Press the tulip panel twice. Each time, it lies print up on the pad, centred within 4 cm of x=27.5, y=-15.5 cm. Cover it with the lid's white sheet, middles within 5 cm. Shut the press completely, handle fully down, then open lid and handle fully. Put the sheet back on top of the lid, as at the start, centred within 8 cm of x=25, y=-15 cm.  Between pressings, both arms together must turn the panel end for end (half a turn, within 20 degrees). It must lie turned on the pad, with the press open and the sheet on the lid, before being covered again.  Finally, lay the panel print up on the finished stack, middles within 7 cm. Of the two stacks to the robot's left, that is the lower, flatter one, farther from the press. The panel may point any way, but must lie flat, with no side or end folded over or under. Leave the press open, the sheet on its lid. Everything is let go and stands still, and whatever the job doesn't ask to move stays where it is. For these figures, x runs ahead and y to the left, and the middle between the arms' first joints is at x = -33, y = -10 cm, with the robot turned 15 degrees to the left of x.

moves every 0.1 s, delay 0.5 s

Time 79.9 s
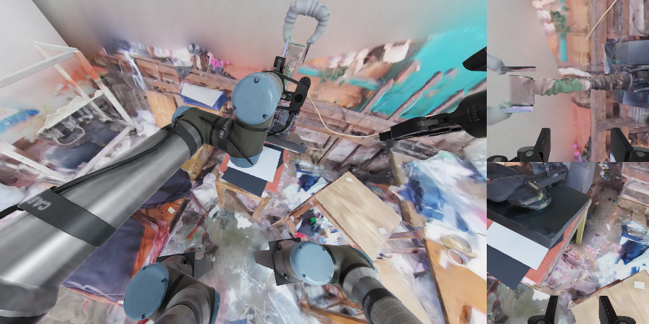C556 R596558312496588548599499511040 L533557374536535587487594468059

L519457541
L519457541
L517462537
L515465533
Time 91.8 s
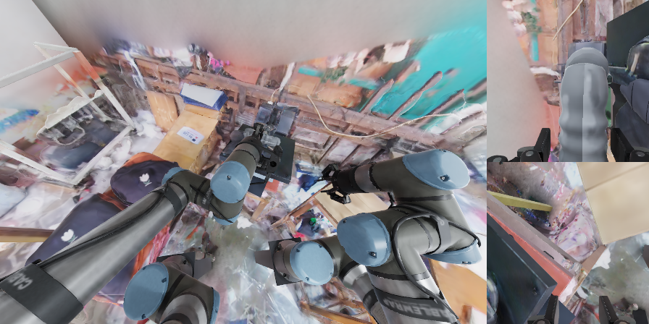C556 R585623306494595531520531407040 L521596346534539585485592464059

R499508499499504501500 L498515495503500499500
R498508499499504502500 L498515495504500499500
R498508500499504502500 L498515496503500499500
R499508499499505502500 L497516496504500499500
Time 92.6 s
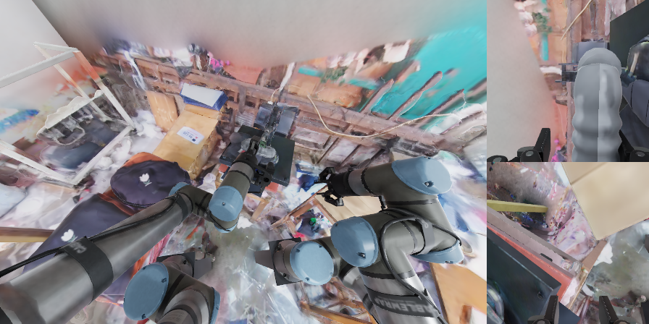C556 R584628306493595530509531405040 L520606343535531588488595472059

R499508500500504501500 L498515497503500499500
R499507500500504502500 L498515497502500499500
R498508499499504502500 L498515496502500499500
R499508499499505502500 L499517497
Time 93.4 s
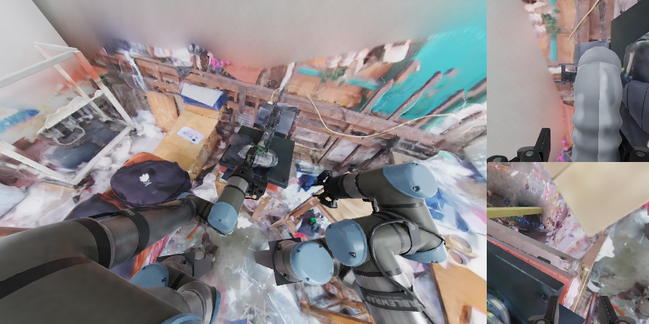C556 R583634305491595529496529404040 L518618340537522590492598480059

R499508499500505502500 L499516498502500499500
R499507500499504502500 L499516498
R499507499499505502500 L499516498502500500500
R499508499499504502500 L499516498
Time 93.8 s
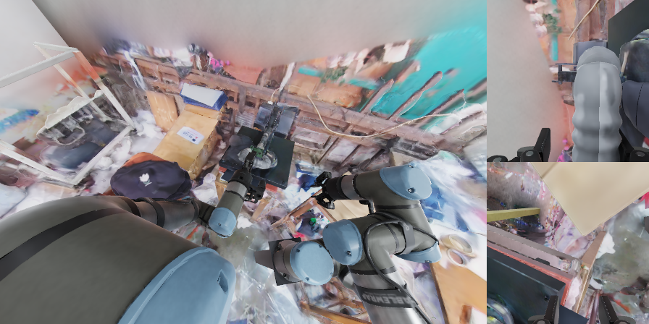C556 R583637305490595528490527404040 L518624339537519591492598482059

R499508499499504502500 L499516498502500499500
R499508500499504502500 L499516498
R498508500499505502500 L499516499502500499500
R499509499499505502500 L499516499
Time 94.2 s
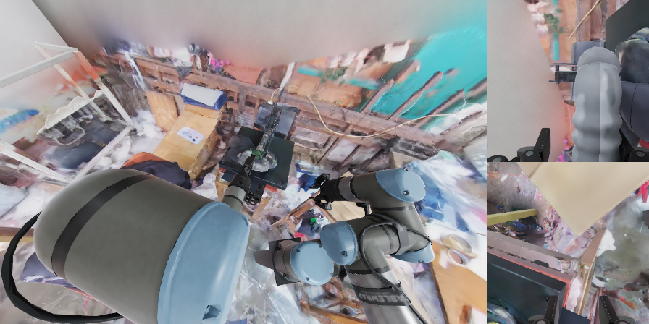C556 R582639305490595528485527405040 L518629339537517591493598484059

R498508499499504501500 L499515500502500499500
R499508499499504501500 L499515500
R498508499500504502500 L499516501502500499500
R499507499500504502500 L500516500502500500500
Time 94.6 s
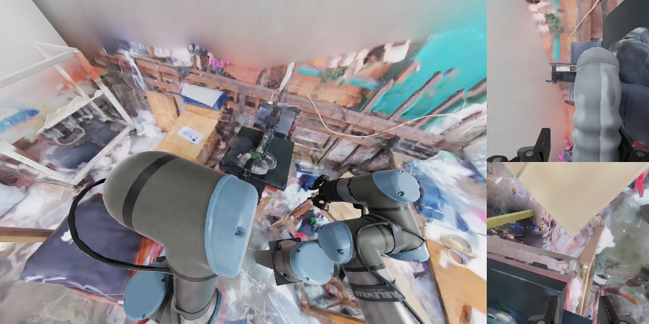C556 R582642305489595528479525405040 L517635339537515592494599486059

R499507499500504502500 L500515500502500499500
R500505500499503501500 L500509500
R500504500499502501500 L500508500501500499500
R499503500499502501500 L500508501
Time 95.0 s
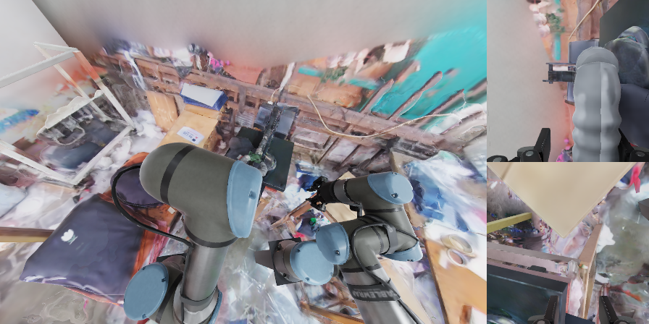C556 R581645304489596527473523407040 L517640338537513592495599488059

R499503500 L500511501502500500500
R499504500500502501500 L500509501
R500504500 L500508500
R499503499500502501500 L500507500
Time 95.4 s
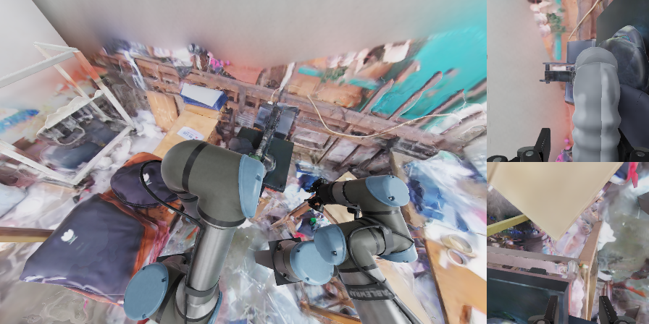C556 R581647304488595527469522408040 L517645339537511592496599490059

R500503499 L500507500501500499500
R499502499 L500506501
R500502500500501500500 L500505501
L500504501
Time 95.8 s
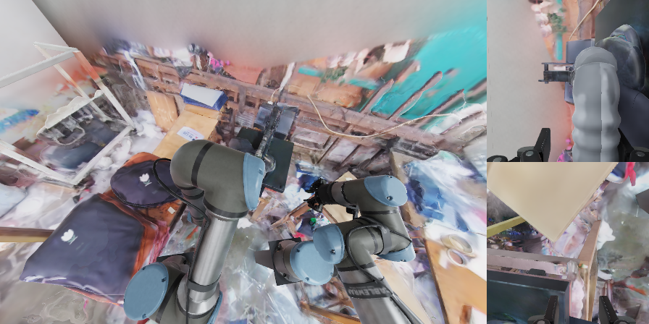C556 R581648304487595527467522408040 L517649339537509592496600492059

L500504500
R500501500 L500504500501500500500
L500504500
L500503500
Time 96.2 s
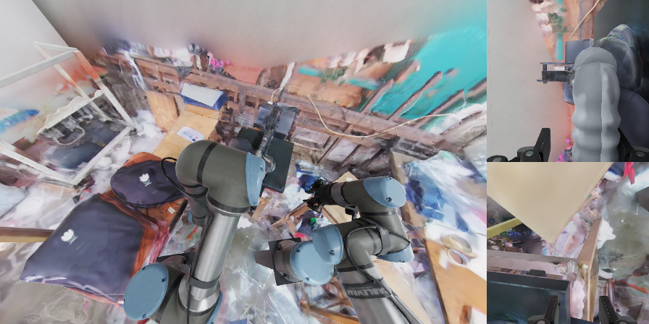C556 R581649304487595527465522409040 L517651339537508592497600492059

R500501500500501500500 L500503500
L500502500
L500503500
L500502500501500500500
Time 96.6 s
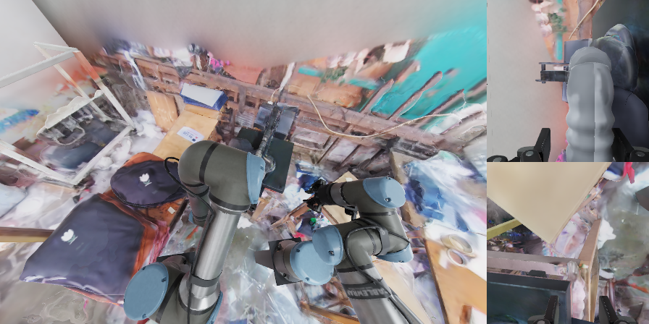C556 R581649304487595528464521409040 L517653339537508592497600493059

L500503500
L500502500
R500501500 L499502500
L500502500
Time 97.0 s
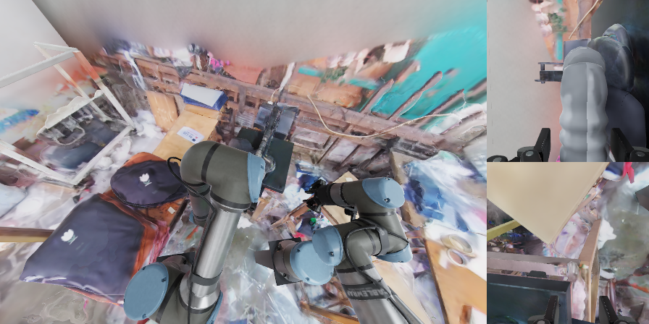C556 R581649304487595528464521409040 L517654339537507592497600493059

R500501500499500501500 L500503501
L500503501
hold
hold
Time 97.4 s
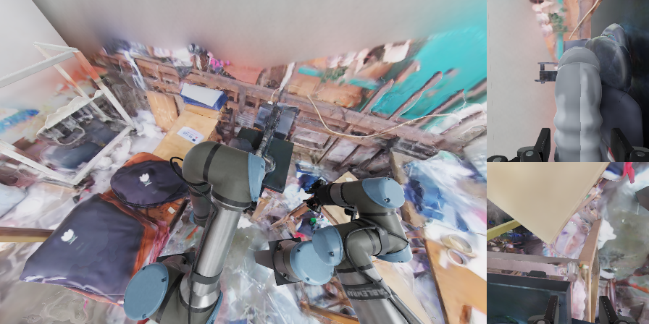C556 R581649304487595528464522409040 L517655339537507593497600494059

hold
hold
hold
L500492500501500499500
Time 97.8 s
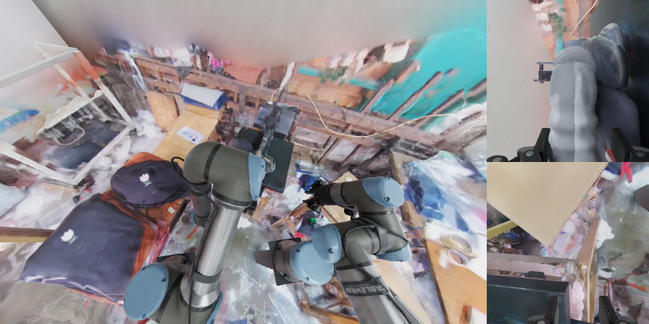C556 R581650304487595527463520409040 L517656340537507593497600494059

L501484501
L501475500500500500500
L500473498498500501500
L499462497496500502500
L500452497495500502500
L501444498495500502500
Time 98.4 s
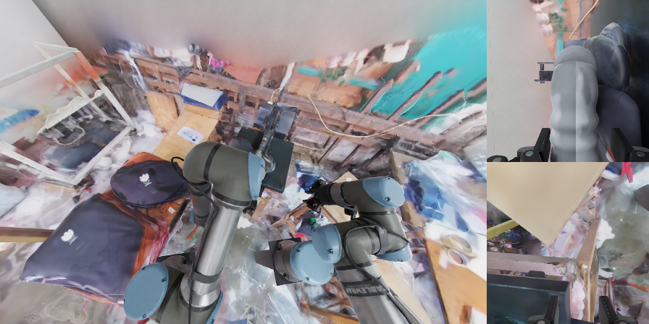C556 R581649304487595527463520409040 L517655340537506593498600495059

L502445499495500502500
L503445502495500502500
L503445504495500502500
L504445506494500502500
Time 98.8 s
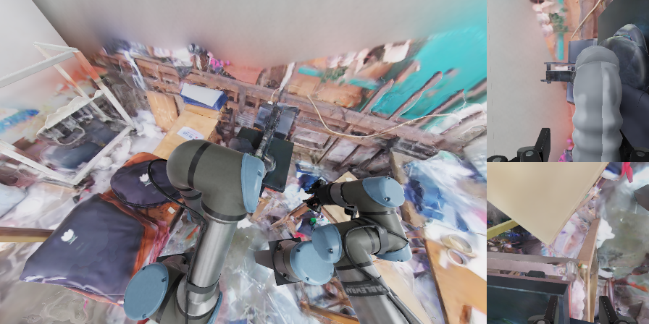C556 R581649304487595527463520409040 L517644340537510592496600491059

L505446508494500503500
L506447510492500503500
L507448512490500504500
L507448514489500504500
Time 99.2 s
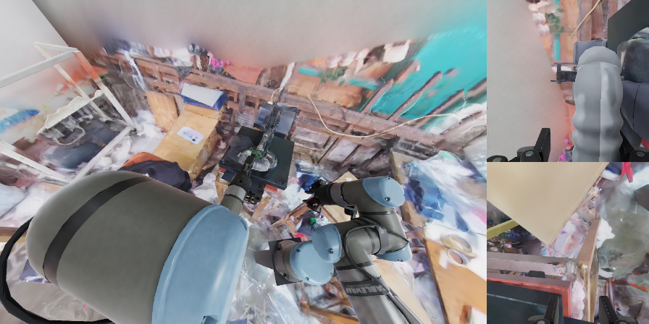C556 R581649304487595527463520409040 L518624340537518591493598483059

L508449515489500505500
L509450518489500505500
L510450519489500505500
L510452521489500504500
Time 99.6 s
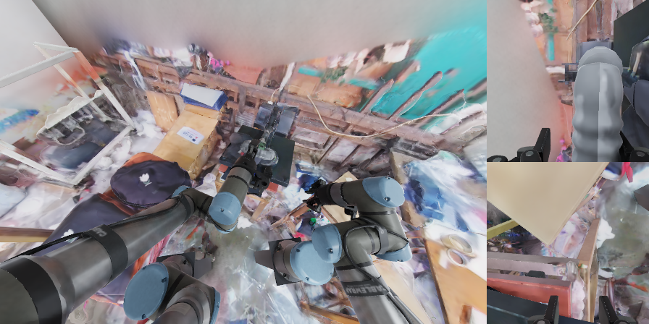C556 R581649304487595527463520409040 L520606343536529589489596474059

L511453522489500504500
L512453526490500504500
L513454528490500504500
L514455531491500504500
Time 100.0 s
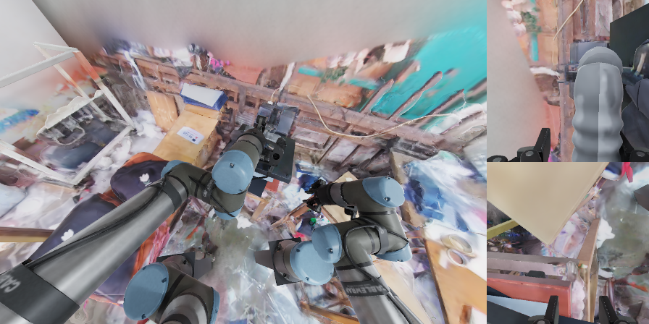C556 R581649304487595527463520409040 L523588349534544583483590459059

L515457532491500504500
L516459534491500504500
L516461535490500504500
L516463537490500504500
